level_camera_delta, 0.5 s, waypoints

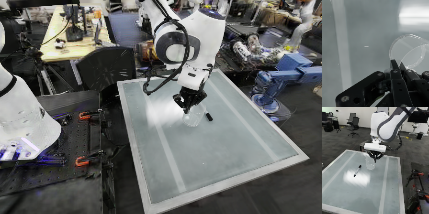R 131 450 435, 0 100 2, 96 -1 30, 4. Camera 548, 5 71 70, 100 -7 0

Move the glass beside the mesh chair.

R478484680498500501496
